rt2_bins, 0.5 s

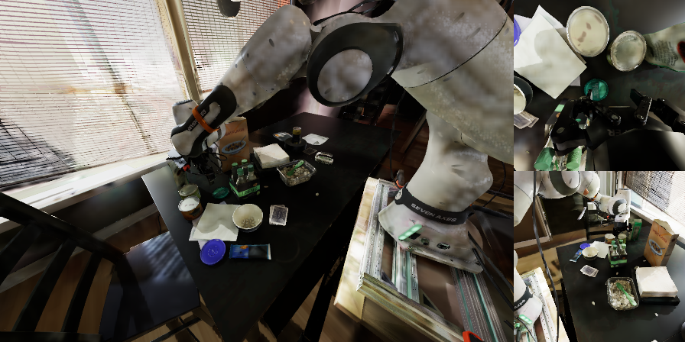R 724 215 98, 6 -4 -100, 98 -17 6, 88. Camera 193 497 541, 50 -63 -59, -80 -60 -4

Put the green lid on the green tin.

0 125 121 117 130 133 55 1
